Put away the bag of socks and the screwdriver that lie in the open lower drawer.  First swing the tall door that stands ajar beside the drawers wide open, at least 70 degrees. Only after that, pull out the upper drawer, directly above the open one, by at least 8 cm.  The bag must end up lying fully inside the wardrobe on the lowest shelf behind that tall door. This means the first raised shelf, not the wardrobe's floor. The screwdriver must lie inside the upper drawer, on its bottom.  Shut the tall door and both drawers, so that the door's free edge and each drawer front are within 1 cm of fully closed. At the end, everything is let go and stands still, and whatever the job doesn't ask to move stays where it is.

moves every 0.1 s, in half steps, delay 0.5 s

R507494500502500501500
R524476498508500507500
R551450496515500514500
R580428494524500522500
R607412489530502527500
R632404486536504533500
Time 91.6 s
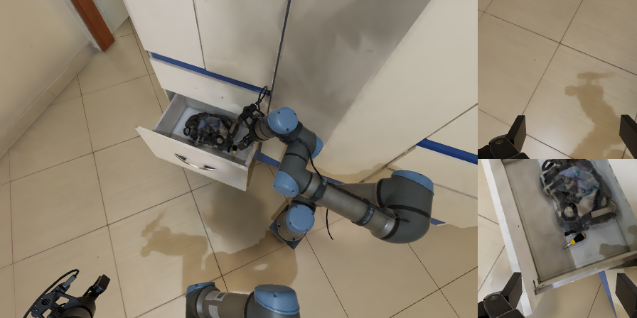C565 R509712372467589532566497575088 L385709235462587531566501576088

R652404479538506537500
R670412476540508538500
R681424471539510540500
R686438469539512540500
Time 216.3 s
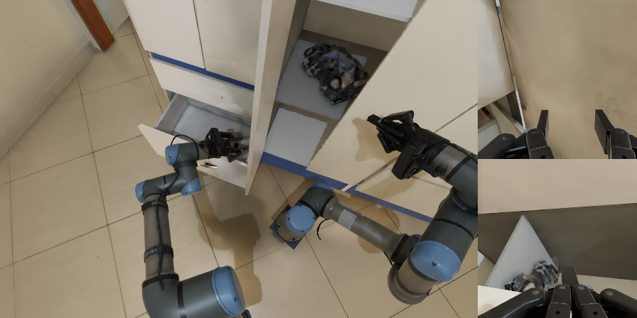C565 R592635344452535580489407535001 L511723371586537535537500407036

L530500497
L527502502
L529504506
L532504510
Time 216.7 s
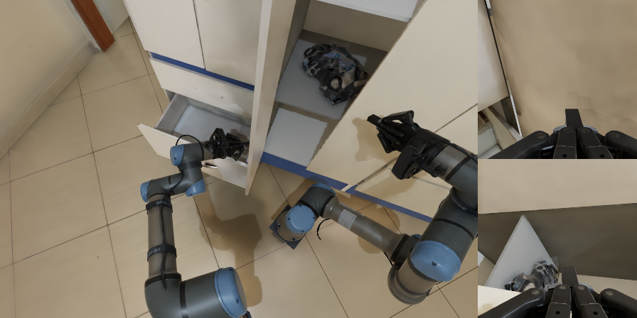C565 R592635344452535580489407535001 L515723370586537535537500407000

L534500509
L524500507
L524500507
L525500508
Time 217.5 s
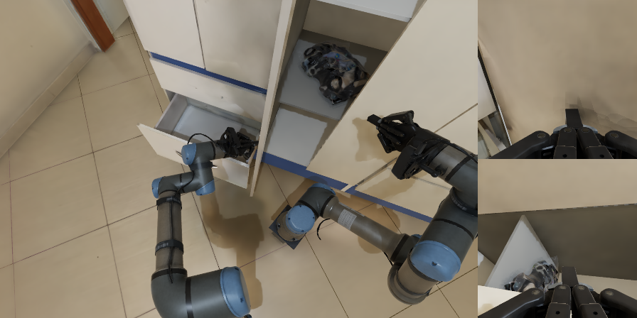C565 R592635344452535580489407535001 L525724371586537535537500407000

L524500507
L522500506
L524500507
L533500511
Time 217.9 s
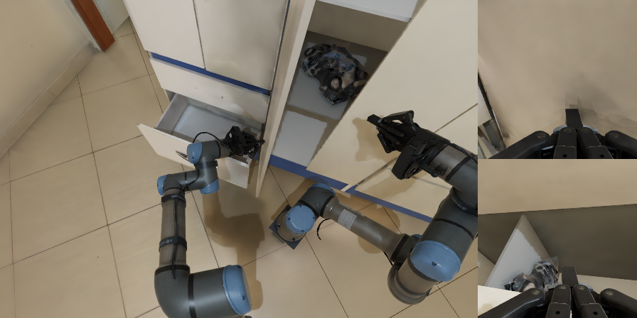C565 R592635344452535580489407535001 L531723373586537535537500407000

L534500509
L534500509
L532500510
L530500509
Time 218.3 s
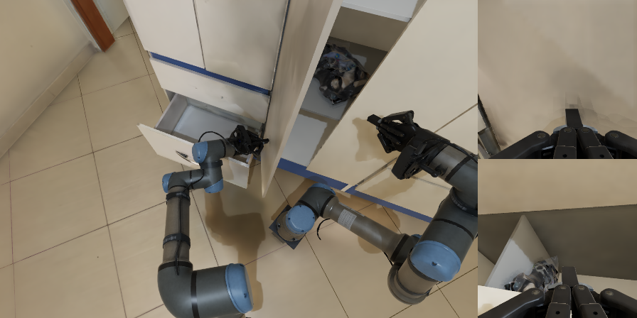C565 R592635344452535580489407535001 L535723374586537535538500408000

L530500509
L530500509
L533500511
L534502509500498500500
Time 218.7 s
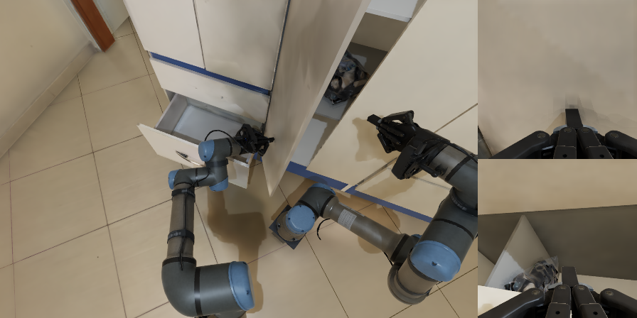C565 R592635344452535580489407535001 L541723376586537535538500408000

L534502509
L534502509
L530500509
L530500509
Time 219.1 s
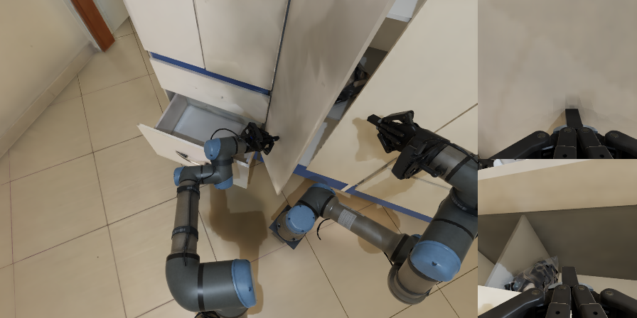C565 R592635344452535580489407535001 L546723377586537535538500408000

L530500509
L532500510
L534500509
L533500511
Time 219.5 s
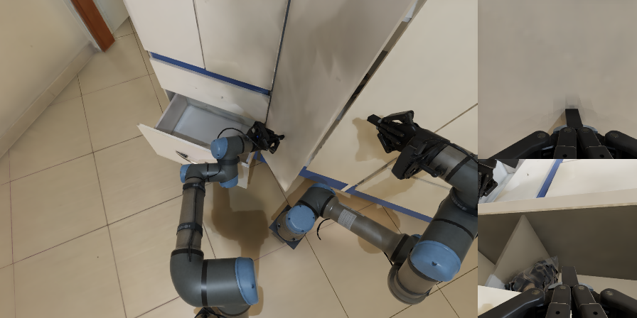C565 R592635344452535580489407535001 L552724379585537536539499408000

L534500509
L530502509
L528502508
L530502509
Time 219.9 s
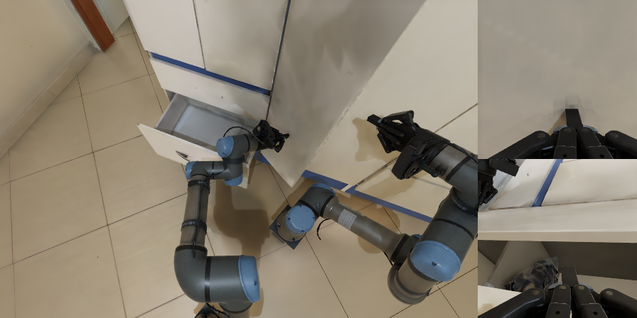C565 R592635344452535580489407535001 L557723380585538536539499408000

L533500508500498500500
L534500509
L533500511
L529500510
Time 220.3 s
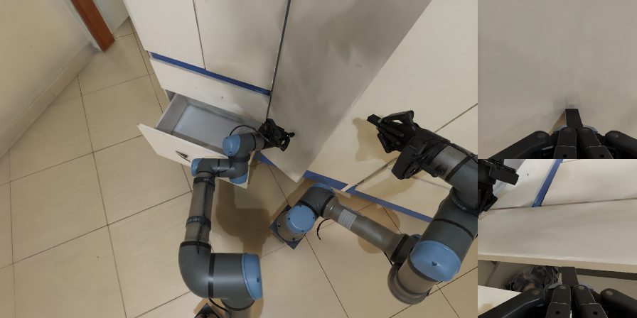C565 R592635344452535580489407535001 L563724382585537536539499408000

L527502509
L524502507
L525502505
L522500506
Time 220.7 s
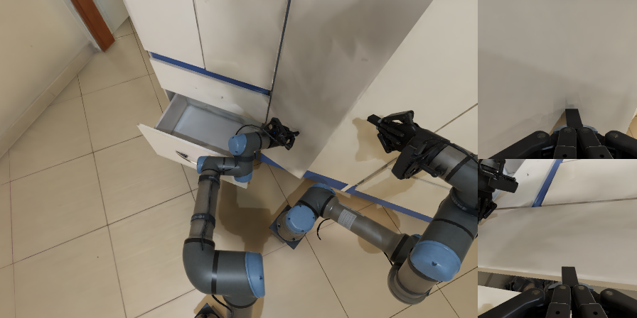C565 R592635344452535580489407535001 L569723383585538537540499408000

L520500505
L517500506
L516502505
L511500504
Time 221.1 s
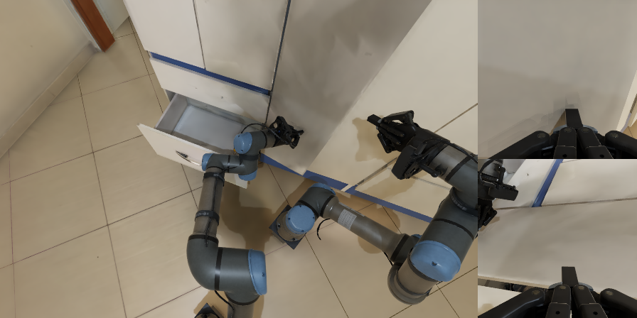C565 R592635344452535580489407535001 L573724384585538537540499408000

L510500503
L510500503
L511502504
L512502503
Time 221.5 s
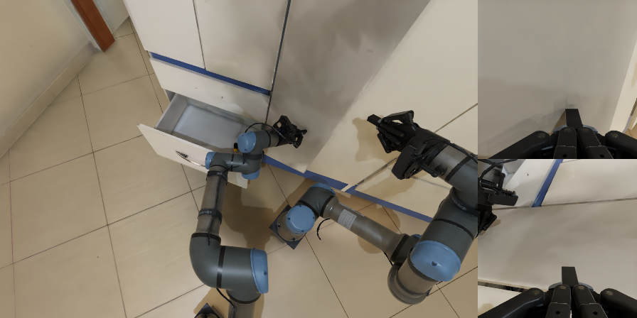C565 R592635344452535580489407535001 L576723385585538537540499408000

L510500503
L510500503
L507500504
L508502502
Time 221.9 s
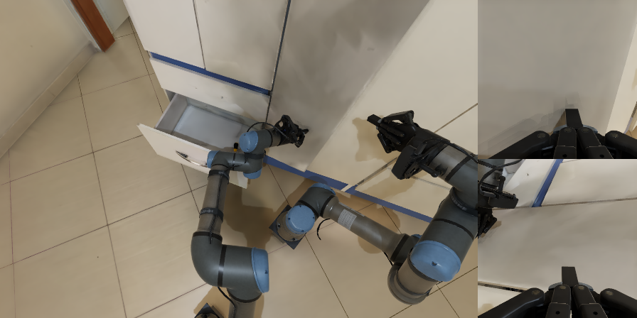C565 R592635344452535580489407535001 L578723386585538537540499408000

L506502501
L508502502
L505500503
L505500503
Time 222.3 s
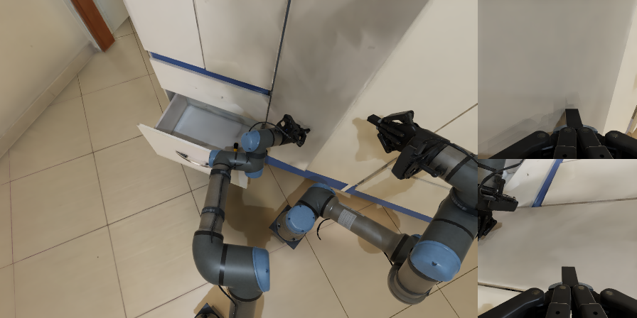C565 R592635344452535580489407535001 L580723386585538537540500408000

L503502502
L506502501
L506502501
L506500501
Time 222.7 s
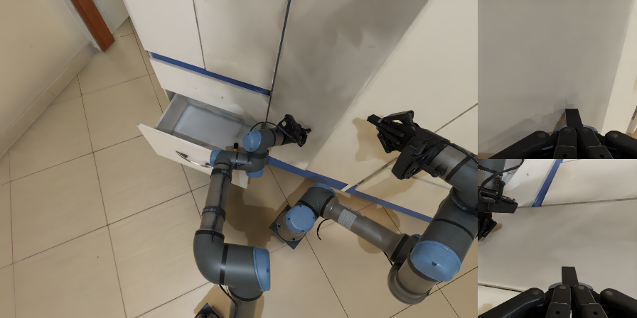C565 R592635344452535580489407535001 L581723386585538537540500408000

L505500503
L505500503
L508502502500498500500
L504502500
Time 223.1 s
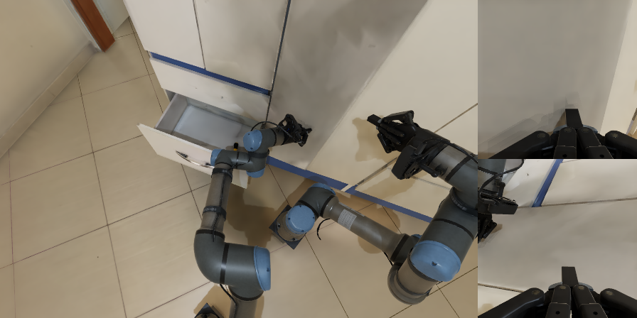C565 R592635344452535580489407535001 L582723387585538537540499408000

hold
hold
hold
hold
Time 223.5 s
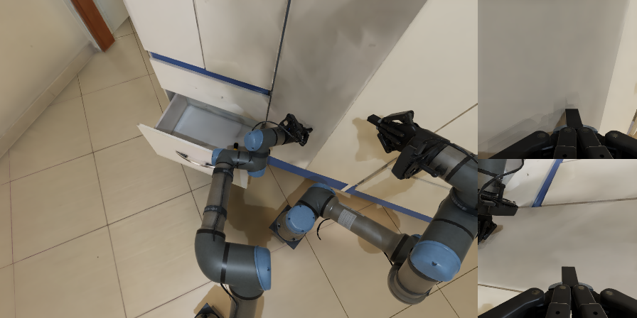C565 R592635344452535580489407535001 L582723387585538537540499408000

L477500507499498502500
L413498520496492502500
L322494533492482502500
L233486533487472502500
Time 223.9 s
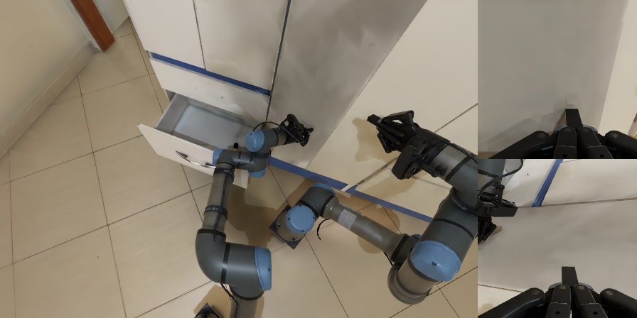C565 R592635344452535580489407535001 L583724387585538538541500409000

L172486518485466502500
L274488504490476501500
L259492482488474500500
L229496454488468497500
L255496458488472497500
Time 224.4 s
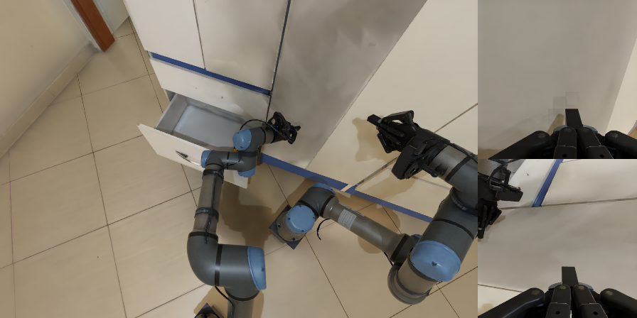C565 R592635344452535580489407535001 L557724392580541543549496413000

L275496435490472497500
L277502413488472493500
L299502419491474495500
L338500417492476493500
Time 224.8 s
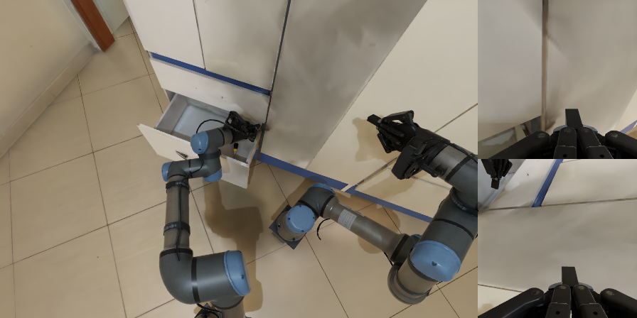C565 R592635344452535580489407535001 L507723390571545554564489424000

L358506415492478493500
L334508396491472492500
L404502431496484495500
L460500469498492499500
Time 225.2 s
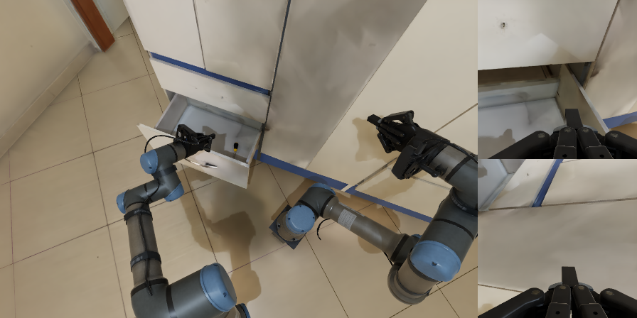C565 R592635344452535580489407535001 L465723376562547563576481438000

L491498492
hold
hold
hold
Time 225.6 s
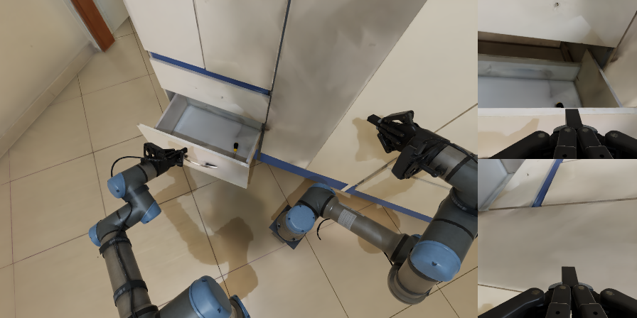C565 R592635344452535580489407535001 L443725361555547568583476450000

R476510516496494491500
R418538556489480468500
R330582601479456438500
R253632620472432411500
R318602578480448437500
R303626552480438428500
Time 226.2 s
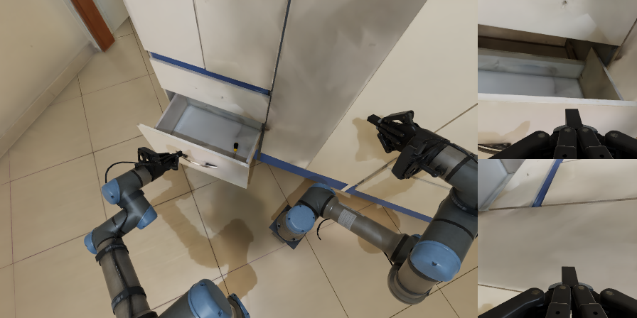C565 R591635344452536580489407535001 L441725360555547569583476450000

R285656525478426417500
R307640519480434425500
R332640488481434430500
R355638466481434435500
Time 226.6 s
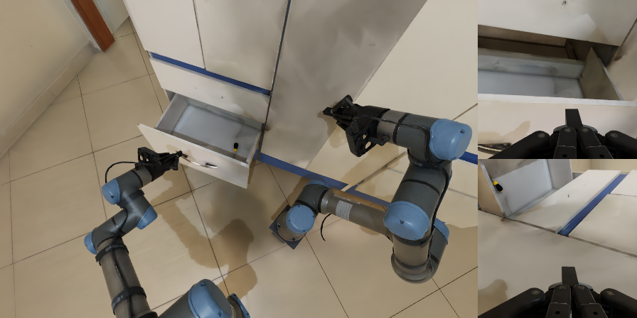C565 R556653362453567557439428534001 L442725360555548569583476450000

R330666449477420421500
R400608457486448450500
R457548479493476477500
R490514494499494495500
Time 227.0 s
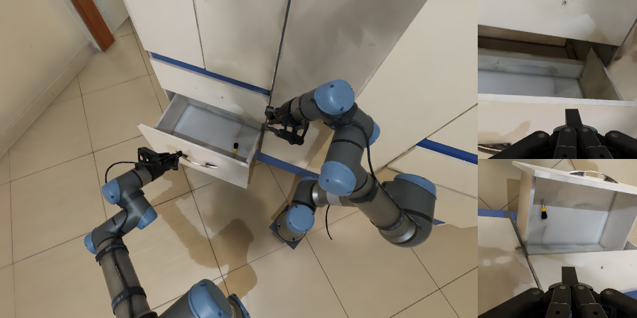C565 R527674365468588534408462512001 L442725360555548569583476450000

R500502500
hold
hold
hold
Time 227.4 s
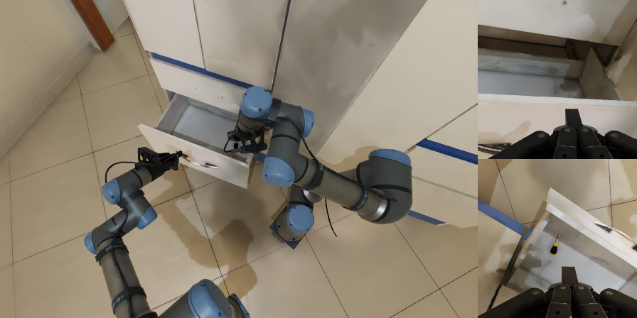C565 R504697358494598516403497477001 L442725360555548569583476450000

hold
R488508512499502497500
R464530541501502491500
R430564586503506483500
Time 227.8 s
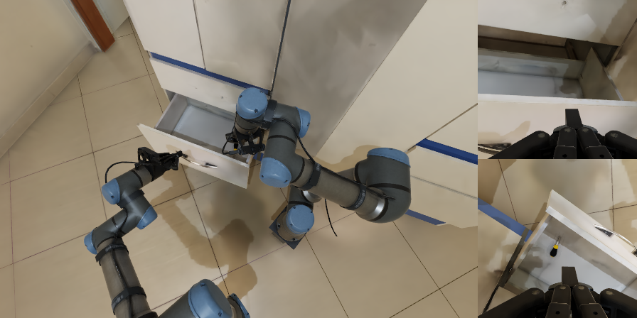C565 R504697358494598516403497477001 L442725360555548569583476450000

R409604629504506474500
R406642665502508469500
R422672684501508468500
R446690687498508468500
R475688669497506470500
R496662635496504476500
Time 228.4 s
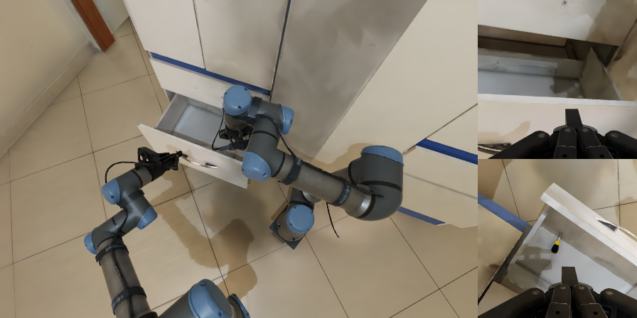C565 R494707370503598517402506480001 L442725360555548569583476450000

R506610587498504485500
R504550540497502493500
R501512510
hold
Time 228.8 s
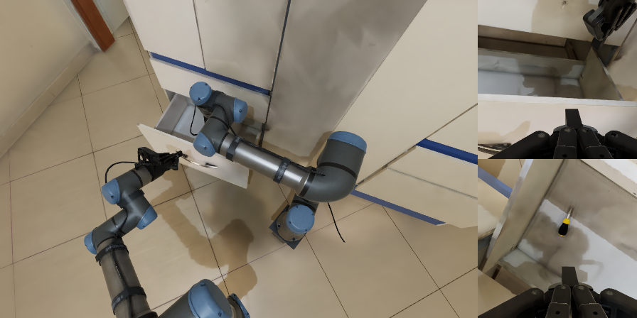C565 R483739403523596516405526485001 L442725360555548569583476450000

hold
hold
R506554494495512501500
R529668475483538506500
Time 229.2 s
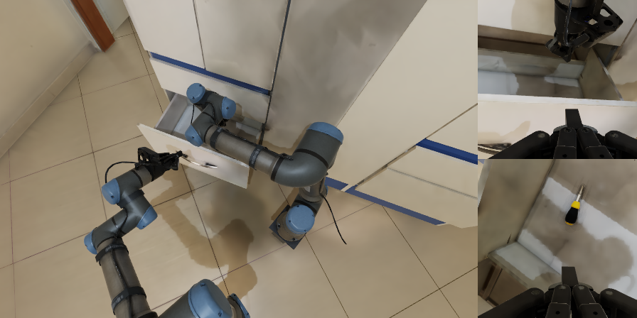C565 R484753414530594514406532485001 L442725360555548569583476450000

R558766451472564509500
R548696459479548508500
R538628464485534505500
R514544485495512501500
R514536488496510500500
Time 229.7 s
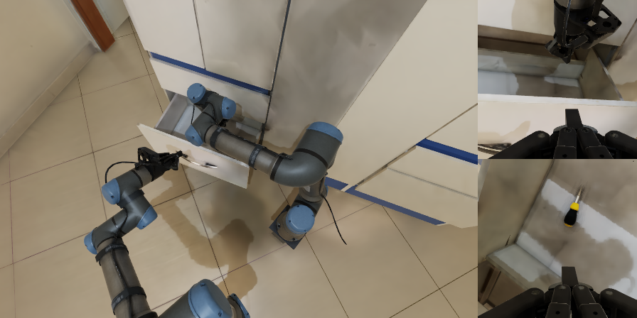C565 R485763413529595508405530491001 L442725360555548569583476450000

hold
hold
hold
hold
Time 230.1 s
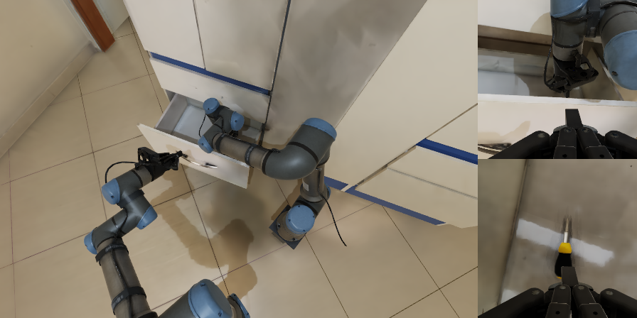C565 R493793406526596490405527513001 L442725360555548569583476450000

L499502509499500502500
L491512534493500508500
L481524570484500516500
L475540604475498522500
L476548621471498529500
L482554627472498532500
L486554620473498533500
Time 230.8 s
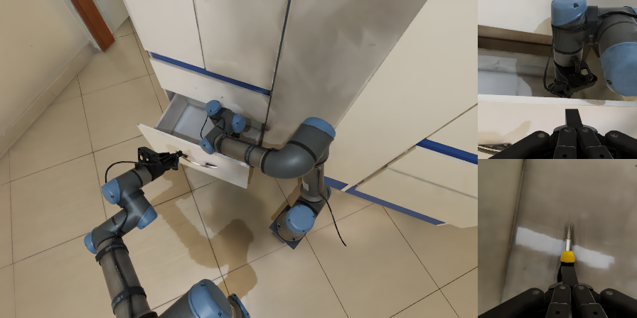C565 R493793406526596490405527513001 L441725362554549568584477450000

L496552605477496531500
L500542582482496526500
L502530550488498516500
L500516523494500506500
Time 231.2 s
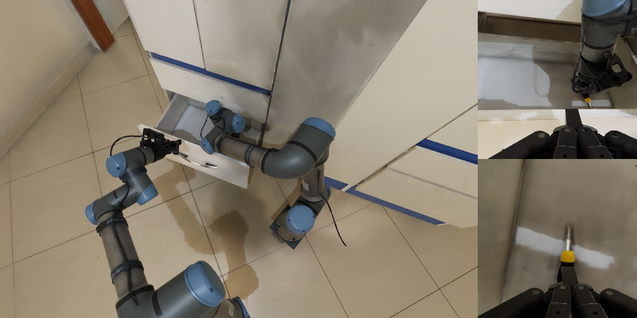C565 R493793406526596490405527513001 L437732382544568559588484455000

L500510504
L499506502
L500506500
L500506500
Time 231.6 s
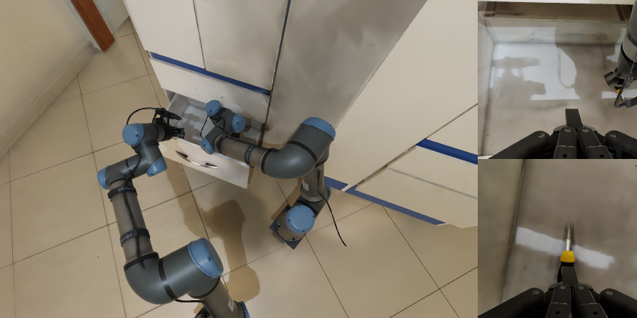C565 R493793406526596490405527513001 L437738398530580551590494458000

L500506500
L500504500
L500504500
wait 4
R500504500499500502540 L498512499
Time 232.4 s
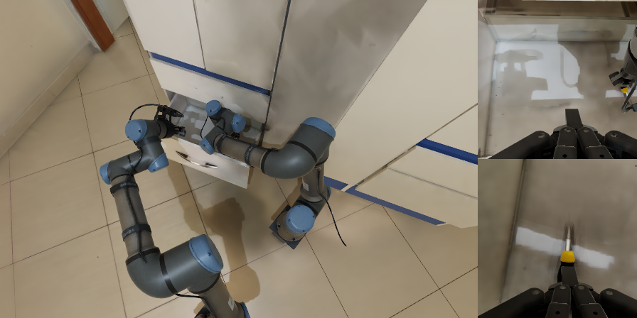C565 R493793406526596490405527513001 L437739398530581551590493458000

R500506500501500503540 L499524497
R501506498501500503540 L498534496
R501504498501500503532 L498522496
R500506500501500503520 L495518492
R500510500500500504508 L495516490
R503510499501500505500 L494518487
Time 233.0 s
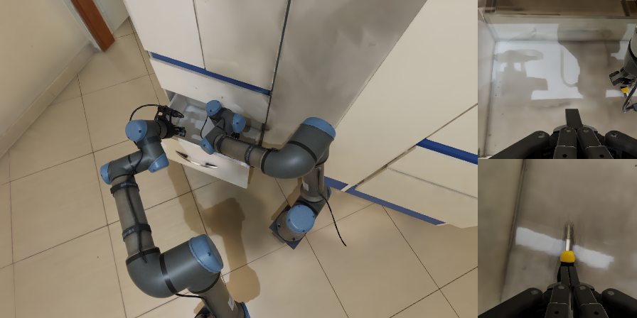C565 R493793406525596490404526513015 L437741398530581551590493457000

R503512499501500505500 L494506487
R503512499501500505500 L493500484
R501512498501500505500 L491496483
R501512498500500504500 L491494483
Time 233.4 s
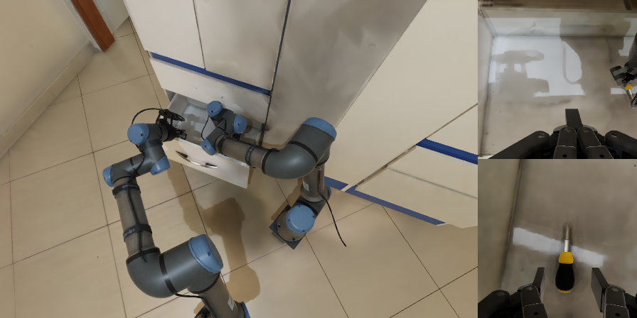C565 R493795405523597490404524514047 L436747397530581550590493458000

R501508498500500504500 L493494484
R500508500500500504500 L495492485
R503510499 L496492488
R500506500500500504500 L493494489
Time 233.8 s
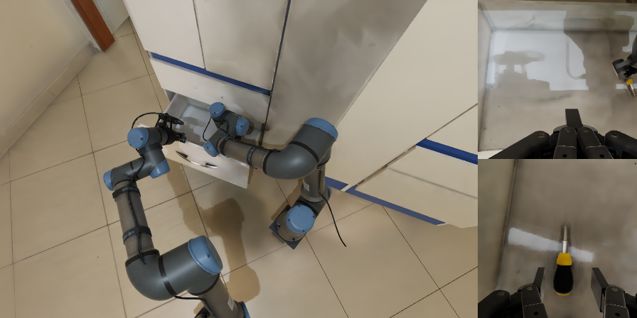C565 R493797405520598491403521514047 L435748395530581550590493458000

R501506498 L495494490
R501506498 L495494490
R503506499501500503500 L495496490
R500504500 L495496492
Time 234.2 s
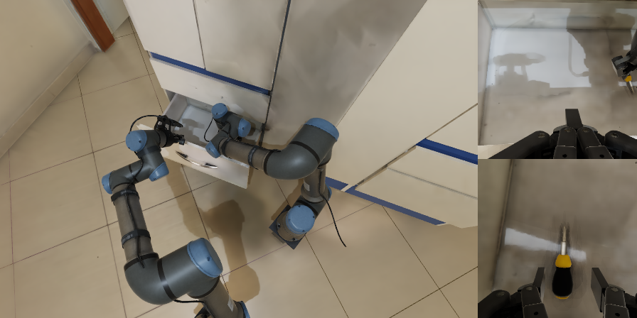C565 R493798405517598492403518514047 L434748392530581550590493457000

R500504500 L495496492
R500504500 L495496492
R500504500501500503500 L493496491
R501506498 L495496492
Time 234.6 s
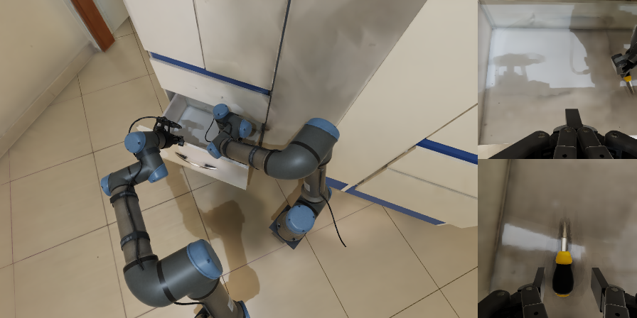C565 R494799405516598491402517514047 L434748391530581550590493457000

R501504498 L496496495
R500502500 L497496493
R500502500 L497496493
R500504500 L495496492
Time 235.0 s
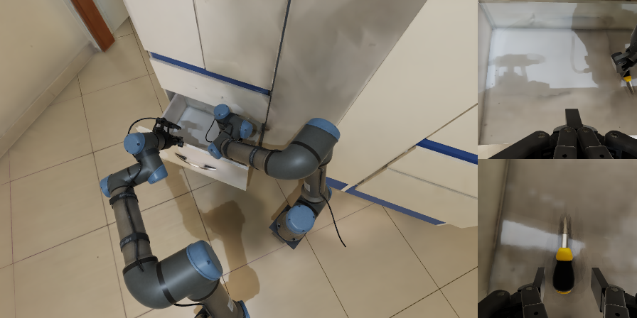C565 R494800405515599492402516514047 L433748390530581551590493457000

R500504500501500503500 L497496493
R502506501 L495496492
R503506499 L495496492
L495496492
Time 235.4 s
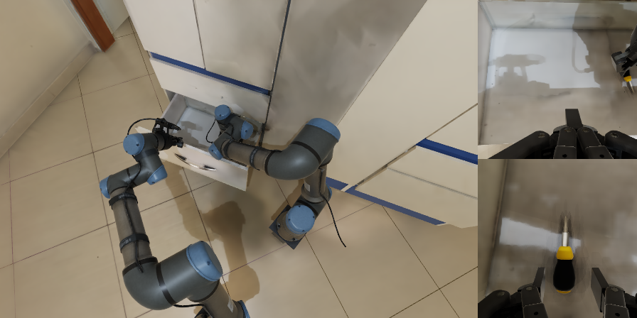C565 R494800405514599492402515514047 L433748389530581551590493457000

L496496495
L498496496
L498496499
L498496499
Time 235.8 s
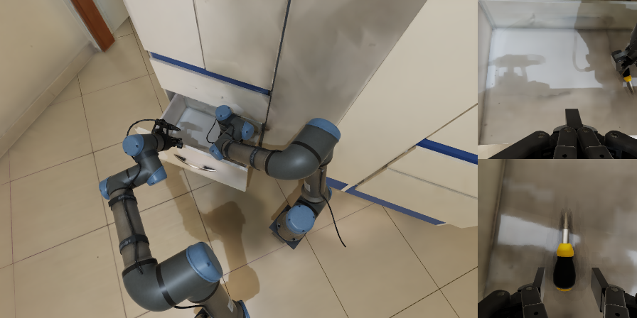C565 R494801405513599493402513514047 L433748388530581551590493457000

L498496499
L498496499
hold
hold
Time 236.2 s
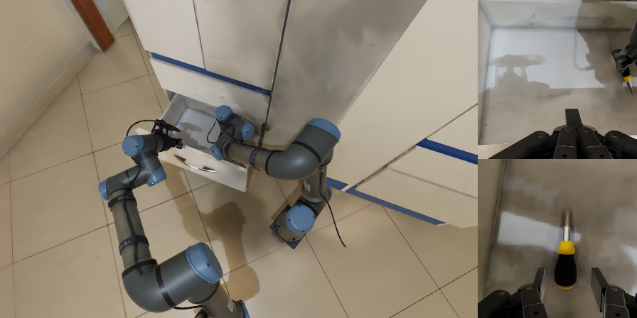C565 R494801405513599493402514514047 L432748387530581551590493458000

hold
R500506500 L498498496
R500512500499500502500 L497498493
R500514500 L496500491
R503512499497500501500 L498504492
R503510499 L500504493
R503510499496502500500 L499504495
R500510500 L499504495
R500506500 L500504496
R499506502498500499500 L500504496
R500506500 L501504498
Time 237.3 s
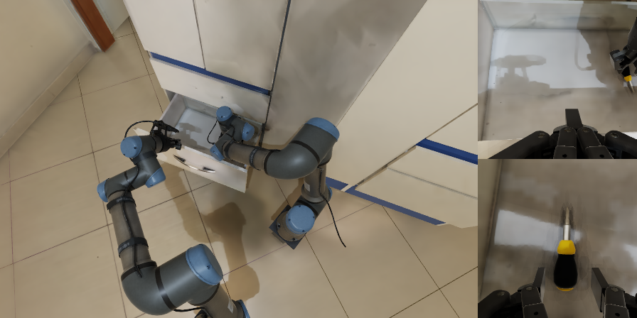C565 R494804405512599491402513514047 L431747386530581551590493458000

R500506500
R502504501497500501500
R502506501
R502506501
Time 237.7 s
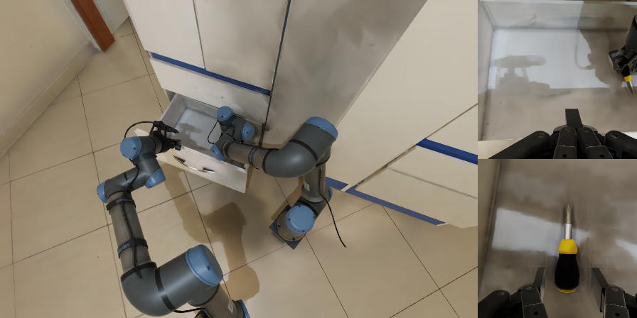C565 R494805405512599490402513514047 L431747385530581551590493458000

hold
R500502500498500499500
R500504500
R500506500
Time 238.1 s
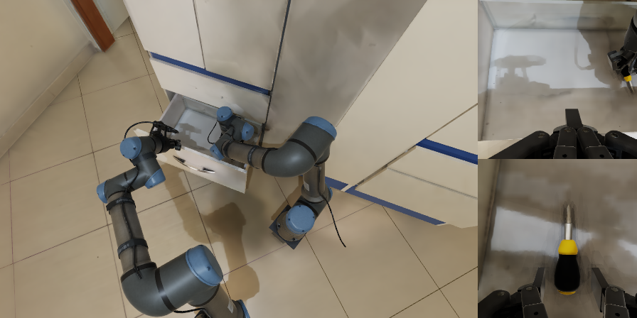C565 R495806405512599488402514514047 L431747385530581551590493458000

R500506500
R500504500498500499500
R500504500
R500504500
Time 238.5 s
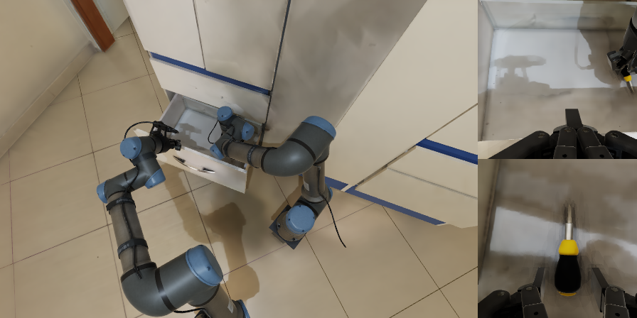C565 R494807404513598487402514514047 L431747385530581551590493458000

R502504501
hold
hold
hold
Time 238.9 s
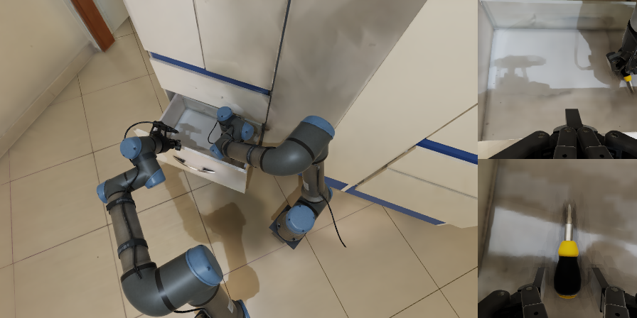C565 R495808404513598486402515514047 L431747385530581551590493458000

hold
hold
hold
hold
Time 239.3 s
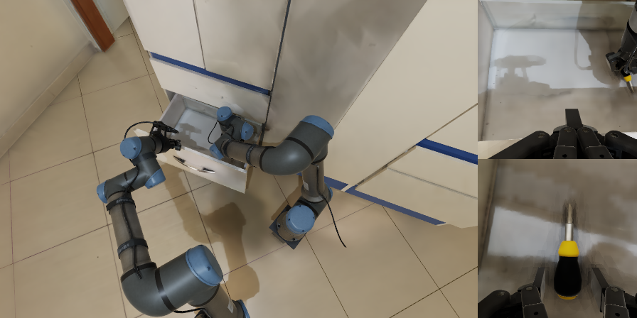C565 R495808404513598486402515514047 L431747385530581551590493458000

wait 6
R500500500499500502460
R500500500499500502460
R498500499500500500460
R498500499500500500472
R500500500500500500473
R500500500498500499473
R500500500500500500473
hold
